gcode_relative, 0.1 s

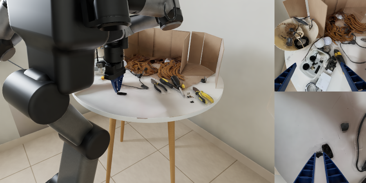R 220 -13 37, 1 -1 -100, 100 7 1, 16. L 332 312 193, 77 -23 -59, -26 -97 3, 101. Camera -418 -636 525, 69 54 -49, 62 -79 0

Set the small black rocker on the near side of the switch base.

T1 G91 G1 X-3.2 Y-1.8 Z0.3 A-0.3 B0.2 C-2.5 S0.0
